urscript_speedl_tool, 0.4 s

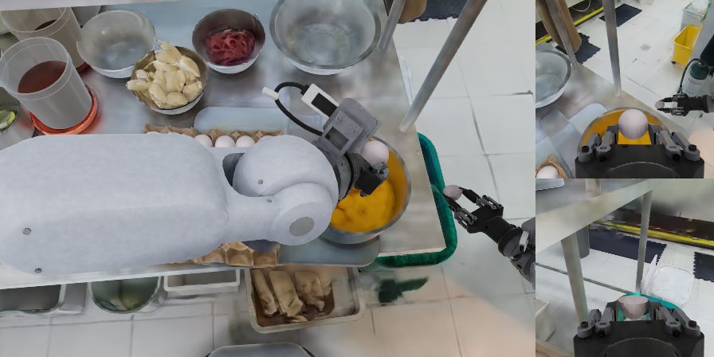R 448 980 382, -37 48 79, 89 -5 45, 41. L 157 588 288, 49 73 47, 69 0 -72, 41. Camera 865, 0 92 39, 100 0 0

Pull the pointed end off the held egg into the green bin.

speedl(in_tool([-0.173, -0.025, 0.218, -0.07, -0.17, 0.13]), a=5) # right
rq_move(255) # right
speedl(in_tool([0.000, 0.000, 0.000, 0.00, 0.00, 0.00]), a=5) # left
rq_move(255) # left
